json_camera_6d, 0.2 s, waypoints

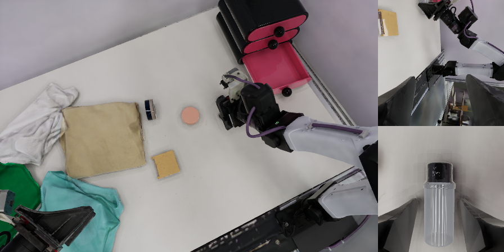R 123 -51 789, -42 -37 83, 83 -53 18, 57. L -208 174 508, 56 -66 49, 27 -41 -87, 63. Camera 751, 0 -32 -95
{"right": {"position": [0.123, -0.051, 0.789], "rotation": [-0.372, -0.763, -0.529, 0.828, -0.530, 0.183], "gripper": 0.057}, "left": {"position": [-0.208, 0.174, 0.508], "rotation": [-0.779, -0.625, 0.051, 0.272, -0.410, -0.870], "gripper": 0.063}}

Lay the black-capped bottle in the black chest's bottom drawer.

{"right": {"position": [0.122, -0.052, 0.787], "rotation": [-0.370, -0.760, -0.535, 0.825, -0.534, 0.188], "gripper": 0.054}, "left": {"position": [-0.208, 0.174, 0.508], "rotation": [-0.779, -0.625, 0.051, 0.272, -0.410, -0.870], "gripper": 0.064}}
